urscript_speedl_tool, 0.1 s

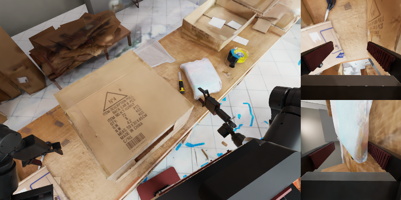R 376 1053 685, -34 37 86, 13 93 -35, 85. L -460 791 150, 0 100 -1, 87 1 50, 86. Camera 1110, 0 86 51, 100 0 0

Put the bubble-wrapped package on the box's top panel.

speedl(in_tool([-0.008, -0.006, 0.008, 0.00, 0.00, 0.00]), a=5) # right
rq_move(0) # right
speedl(in_tool([0.000, 0.000, 0.000, 0.00, 0.00, 0.00]), a=5) # left
rq_move(0) # left
